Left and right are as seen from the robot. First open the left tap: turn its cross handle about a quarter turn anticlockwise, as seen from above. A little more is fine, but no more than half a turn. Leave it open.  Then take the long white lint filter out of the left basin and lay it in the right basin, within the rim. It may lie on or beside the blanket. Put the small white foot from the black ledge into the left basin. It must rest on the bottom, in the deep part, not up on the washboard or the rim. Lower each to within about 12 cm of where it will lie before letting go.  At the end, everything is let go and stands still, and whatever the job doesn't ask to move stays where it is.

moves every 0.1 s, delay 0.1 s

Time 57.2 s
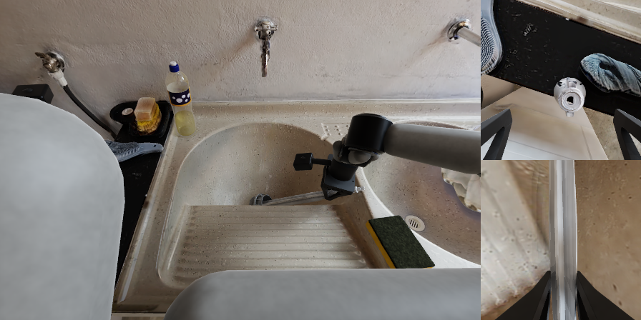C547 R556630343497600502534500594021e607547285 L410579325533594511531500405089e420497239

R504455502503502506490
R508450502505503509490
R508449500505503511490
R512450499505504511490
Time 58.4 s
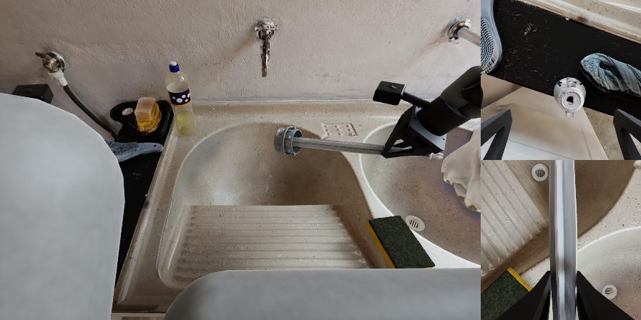C547 R575588339469593521557500582021e618512255 L410579325533594511531500405089e420497239

R514493497501505501490
R516493498501505500490
R514493500501504501490
R511495499501504501490
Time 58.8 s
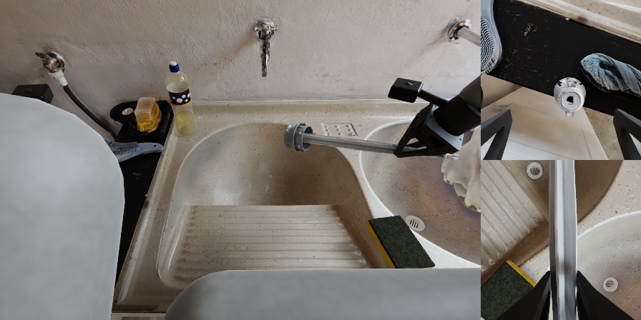C547 R579586338469592524561500579021e617509251 L410579325533594511531500405089e420497239

R510495499501503501490
R508495500501503500490
R509494500501503500490
R509495499501503501490
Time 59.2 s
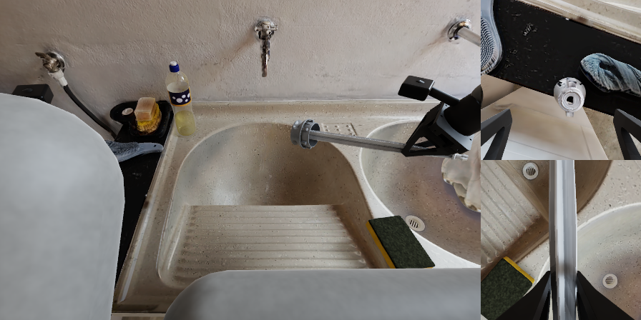C547 R582585338470592525564500577021e617507248 L410579325533594511531500405089e420497239

R508496499
R505496500
R502497501
R501497501
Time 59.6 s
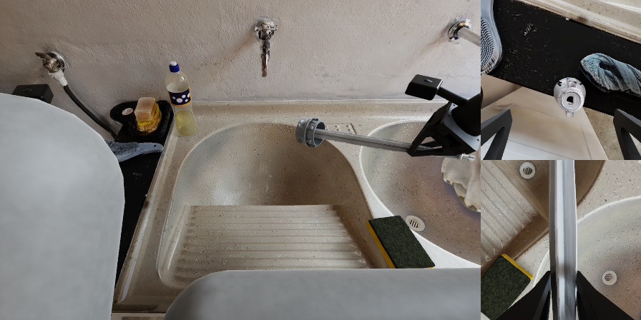C547 R585585337470592527566500575021e616506247 L410579325533594511531500405089e420497239

R501497501
R501497501
R501498501
hold
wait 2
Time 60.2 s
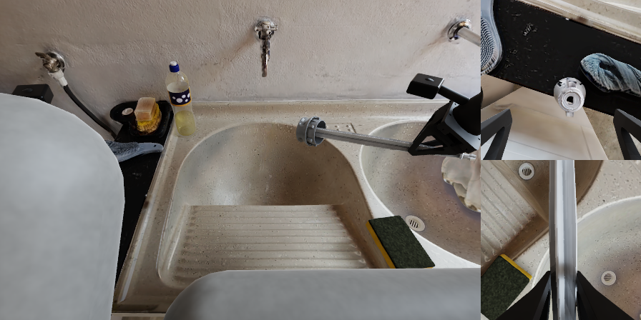C547 R585585337470591527566500575021e616505246 L410579325533594511531500405089e420497239

hold
R505499498500502500490
R510500497500504500490
R523501495500509499490
R532502494500513499490
R538503491500515499490
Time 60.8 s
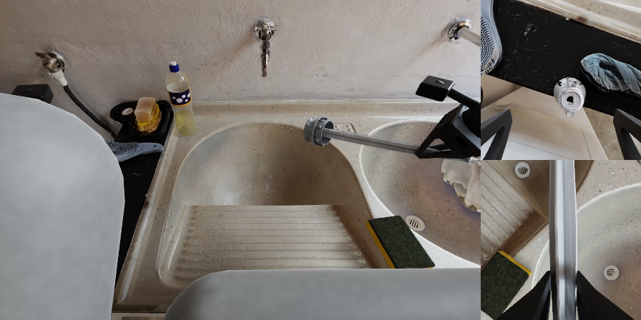C547 R590585335471591529572501569021e615504244 L410579325533594511531500405089e420497239

R538502492501515499490
R532501493501512499490
R532501493501512499490
R534502492500514499490
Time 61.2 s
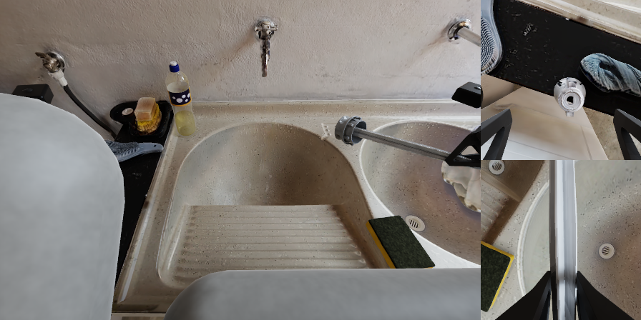C547 R604587332477591534584501554021e613501240 L410579325533594511531500405089e420497239

R533502492500513499490
R533502492500512499490
R534504491500513500490
R532503492500513499490
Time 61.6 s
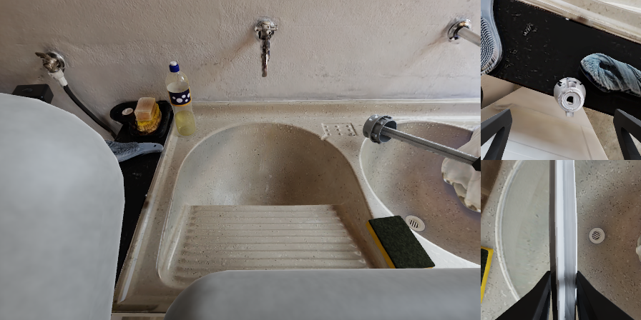C547 R617588329484591538593501538021e612499238 L410579325533594511531500405089e420497239

R531506491500512499490
R531510491500512500490
R528510491499511499490
R521517492499508499490
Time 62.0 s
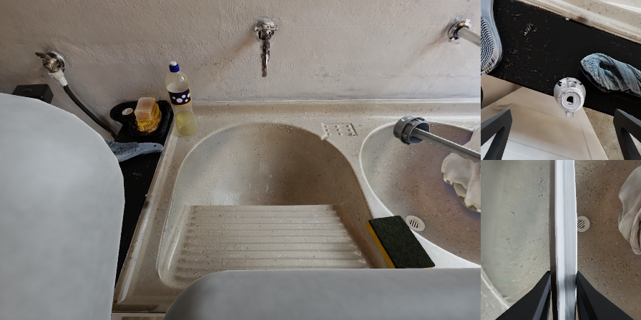C547 R630591326491591541598501521021e612499237 L410579325533594511531500405089e420497239

R515526494500505500490
R513525494499504500490
R504529495
R502532499
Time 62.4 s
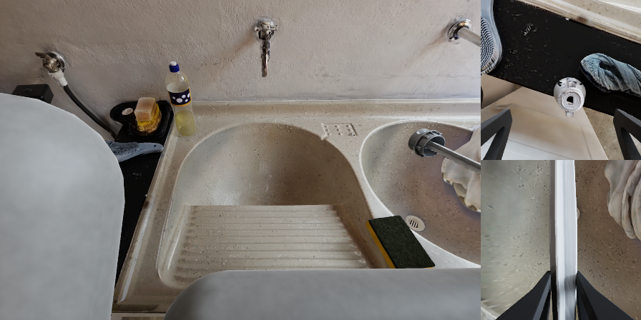C547 R637599323494591541599500513021e613502240 L410579325533594511531500405089e420497239

R502537498
R500526496
R500525497
R503529499
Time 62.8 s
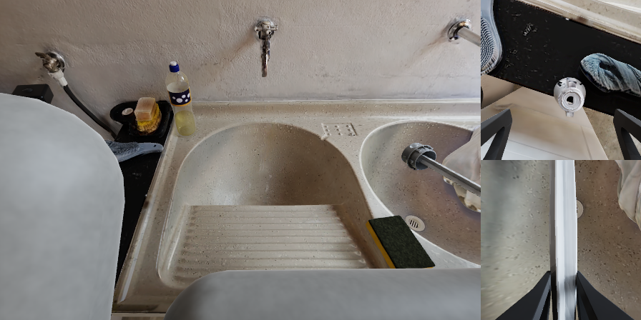C547 R637611322493591541599502512021e616507244 L410579325533594511531500405089e420497239

R504537498
R498529494
R499526497
R503529499
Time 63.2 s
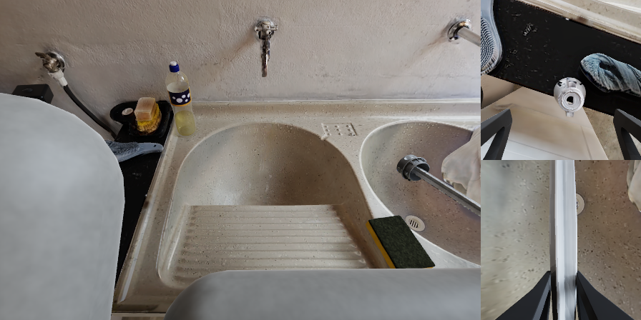C547 R638623321493591540599502512021e618513249 L410579325533594511531500405089e420497239

R504535497
R499537495
R500531496
R501525495
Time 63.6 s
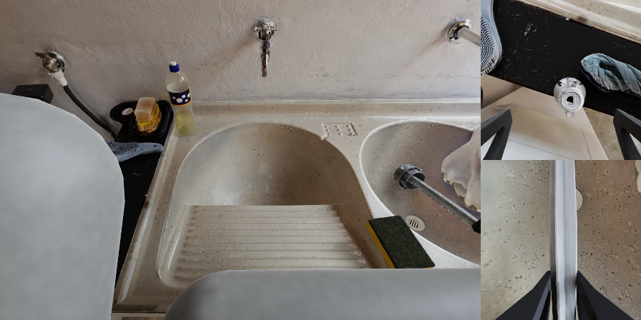C547 R640635320494591541599501512021e620520253 L410579325533594511531500405089e420497239

R500518497
R500515498
R501513498
R501510499
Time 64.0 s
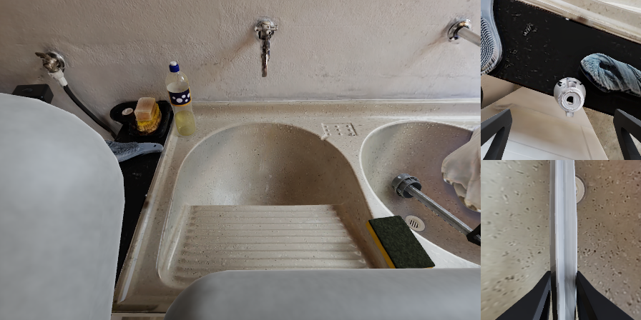C547 R641642318494591540599501512021e621525255 L410579325533594511531500405089e420497239

R500509499
R499508501
R500506501
R500506501
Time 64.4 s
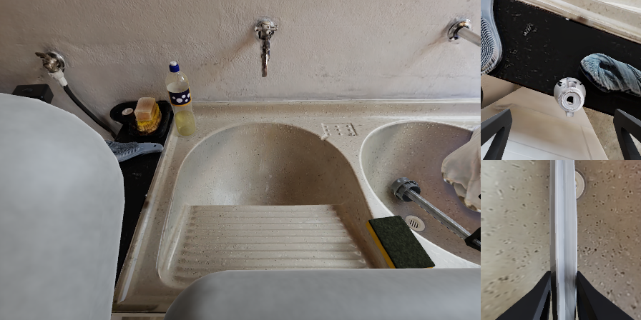C547 R642645317494591540599501512021e621527256 L410579325533594511531500405089e420497239

R501506501
R500505501
R499503501
R498501502
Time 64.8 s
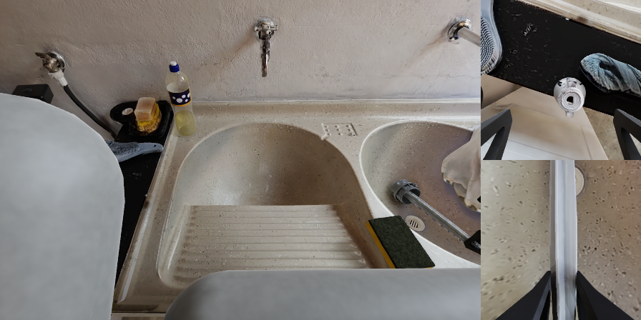C547 R642647316494591540599501512021e621529256 L410579325533594511531500405089e420497239

R499500503
R499500502
R499500502
hold
hold
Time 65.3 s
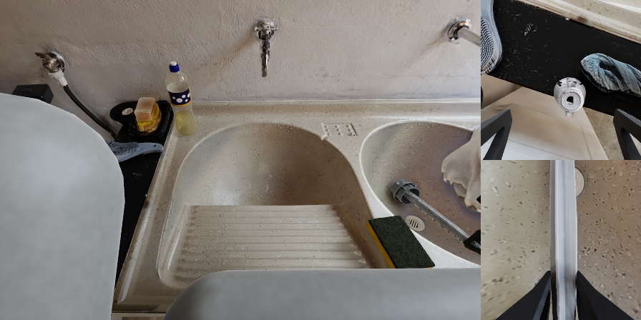C547 R642647317494591541599501513021e621529256 L410579325533594511531500405089e420497239

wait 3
R499499500500500500525
R499499500500500500525
R499499500500500500521
hold
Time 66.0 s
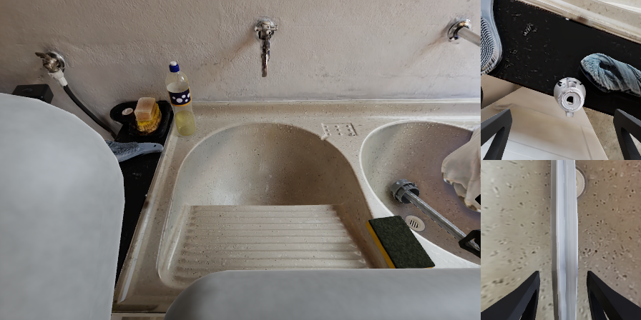C547 R642648317494591541599500513043e621530256 L410579325533594511531500405089e420497239

hold
R501498499
R501498499
R501493498 L500503499500500501481
R501488497 L500507498500500501481
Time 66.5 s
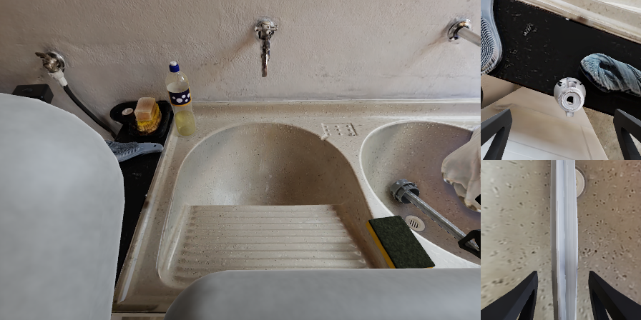C547 R642648317494591541599500513044e621529256 L410579325533594511531500405084e420498239

R502475494 L499518495499501502490
R502465491 L500528492498502502500
R503472494 L502521493
R502473494 L503521495499502500500
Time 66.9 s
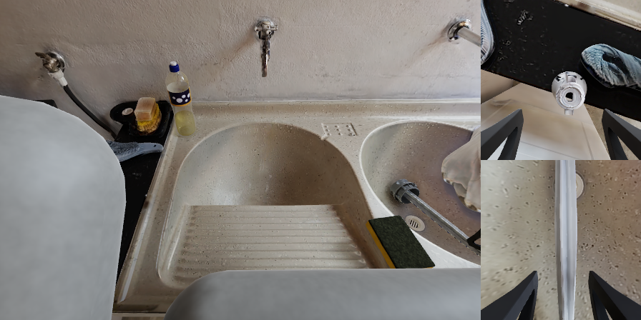C547 R642639315495591541599499514044e620522253 L408585323530595510531500405069e419499240

R496469492 L501524497500502502500
R496464491 L501529494
R501459495 L503529494498501501500
R497460493 L502525496
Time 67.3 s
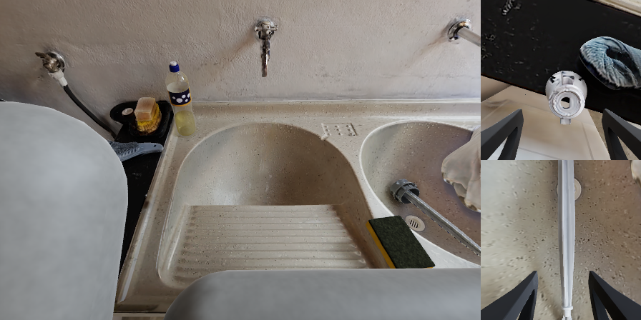C547 R641627313495591541599499514044e618513248 L408595322528596509530501405069e417501243

R494466493 L502522498
R497477495 L501516497
R497481496 L500511498
R495482495 L498509499
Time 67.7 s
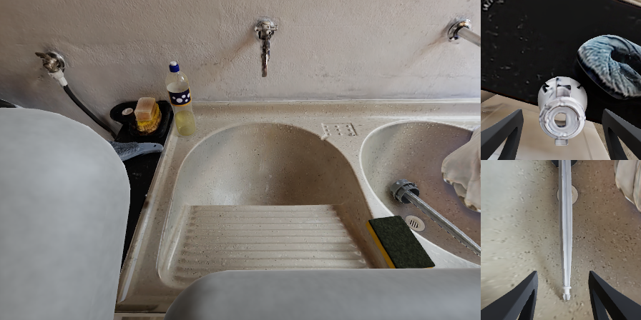C547 R640616312495591541599498514044e614504242 L409602321528596508529500404069e416504245

R496481497 L499509499
R498484496 L500509498
R497488497 L500507499
R496489498 L499506499
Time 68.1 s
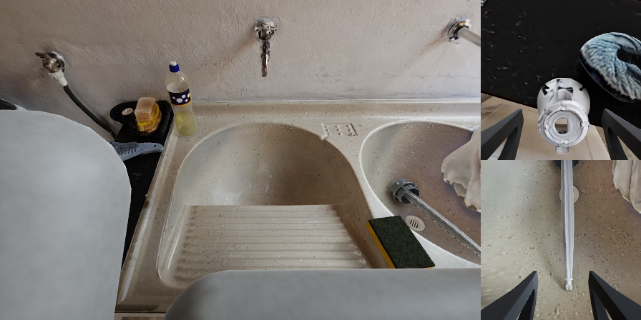C547 R640610310495591541599499514044e612501239 L409605321528596509529500404069e415506246

R497493498 L499504499
R497493499 L499503498
R497492498 L499504498
R497490498 L499505498
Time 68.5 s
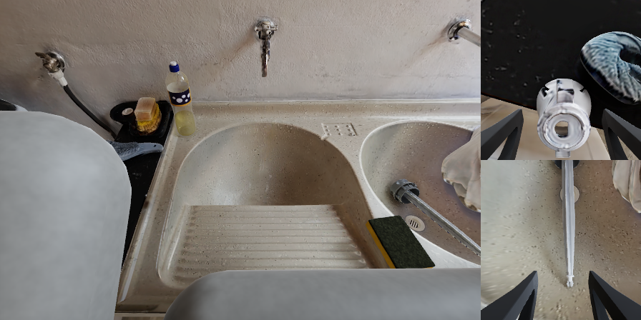C547 R639608310495591541599499514044e611500238 L409606322528596509529500404069e415506246

R498491498 L499505499
R497494499 L499503499
R497496500 L499502499
R497497500 L499501499
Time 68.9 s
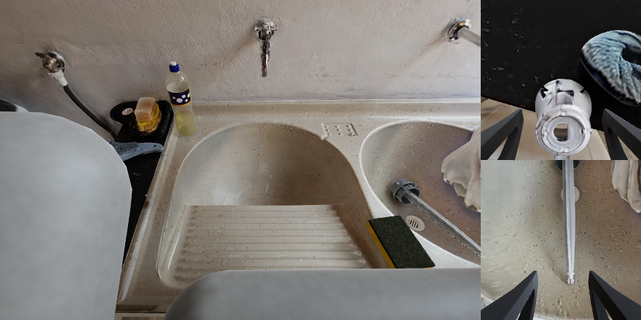C547 R639606309495591541599499514044e610499236 L409607321528596508529500404069e415507247

R498497500
R498497500
R499497500
R499498500
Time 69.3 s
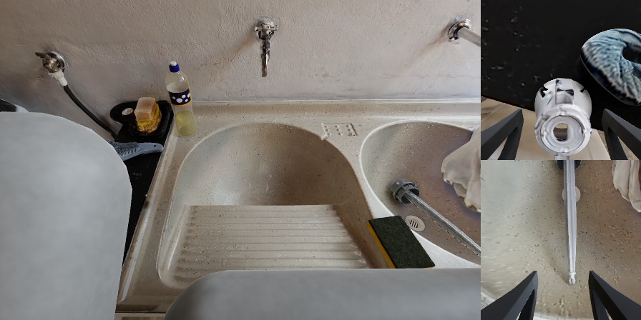C547 R638606309495591541599500513044e610498236 L409608321528596508529500404069e415507247

hold
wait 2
L500499500500501500460
L500499500500501500460
L501499500500500500460
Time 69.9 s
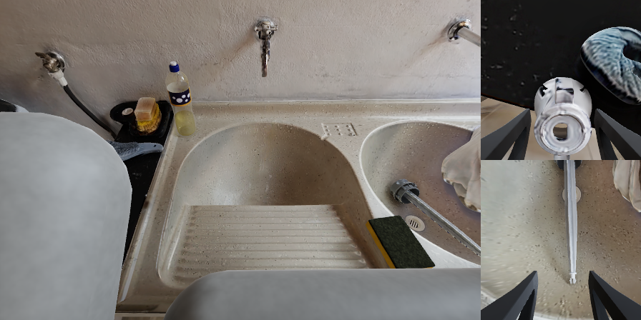C547 R638606309495591541599500513044e610498236 L409608321528596508529500404052e415507247

L501499500500500500460
L501499500500500500460
L501499500500500500460
L501495500
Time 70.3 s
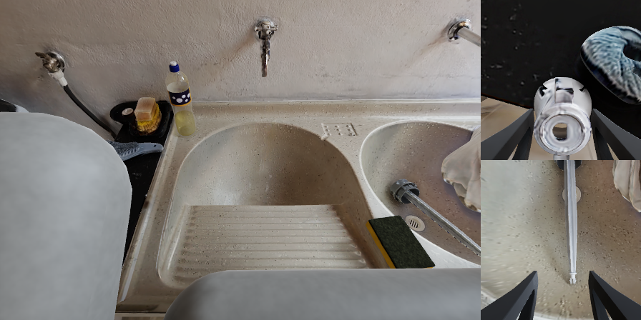C547 R638606309495591541599500513044e610498236 L409608321528596508529500404049e415507246

L500490500
L502481501
L503471502
L512470508501502500490
L519471513
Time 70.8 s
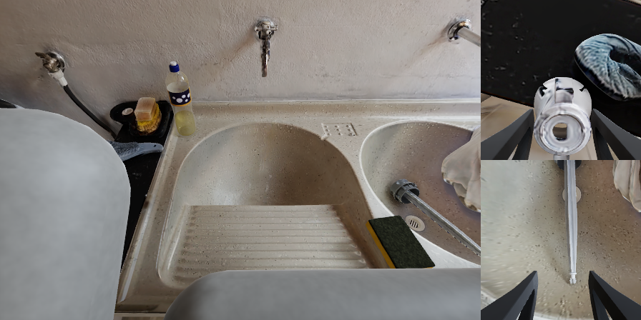C547 R638606309494591541599500513044e610498236 L410602321528596507528499404049e416504245

L529480517501503500490
L532489518501504500490
L532495517500504499490
L532496517500504500490
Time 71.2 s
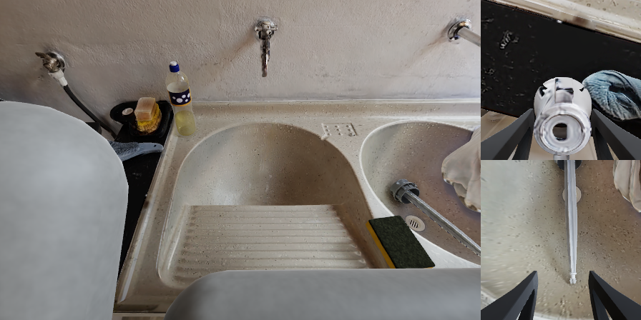C547 R638606309494591541599500513044e610498236 L420597327528596507525500403049e416504245

L532495518500504500490
L535495519501505500490
L535496519501505500490
L535496518500505500490
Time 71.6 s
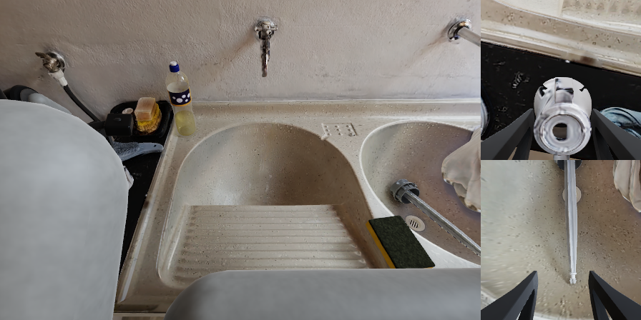C547 R638606309494591541599500513044e610498236 L433596334528596506520500402049e413510249

L535496518500505499490
L536497518500505499490
L536497518500504500490
L537497518501504499490
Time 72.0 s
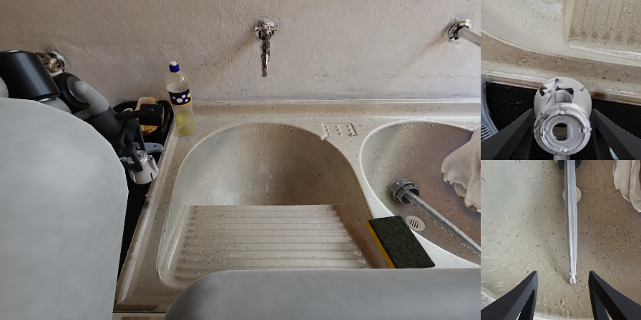C547 R638606309494591541599500513044e610498236 L445596342528596504514500401049e411518256

L537497517501505499490
L535497517500505500490
L533496516500504499490
L523494512
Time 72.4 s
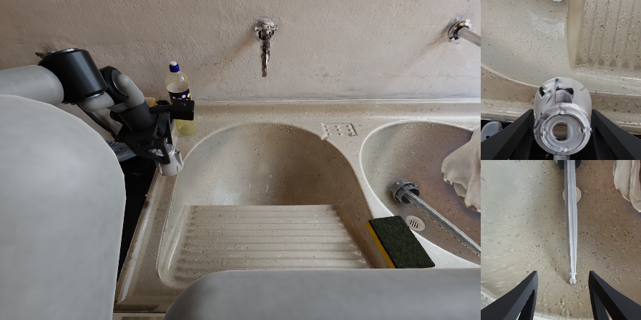C547 R638606309494591541599500513044e610498236 L459597348528596502508500400049e411529265

L515494511501501500490
L513495510500501501490
L516496509
L513497507500502499490
